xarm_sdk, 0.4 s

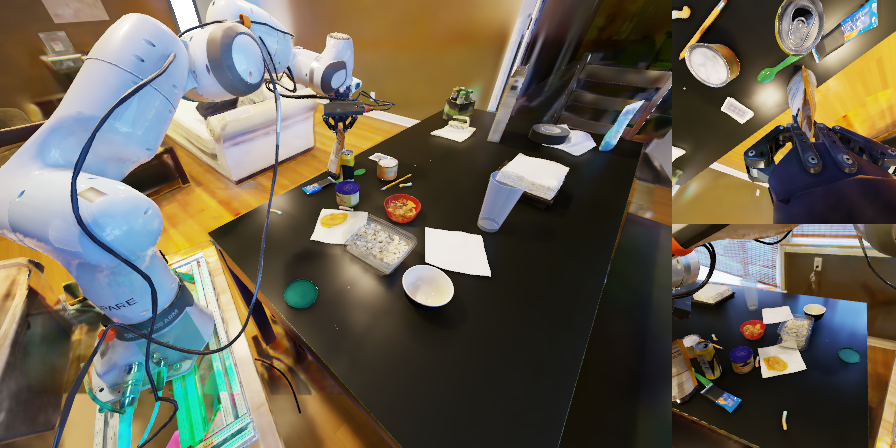R 711 435 163, 13 23 -97, -87 49 0, 21. Camera 159 -420 575, 39 65 -66, 84 -54 -4
arm.set_servo_cartesian([711.0, 435.3, 163.3, 179.7, 15.2, -119.5])
arm.set_gripper_position(206)

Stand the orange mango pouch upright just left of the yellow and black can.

arm.set_servo_cartesian([710.2, 434.4, 162.0, 179.8, 14.8, -119.0])
arm.set_gripper_position(591)
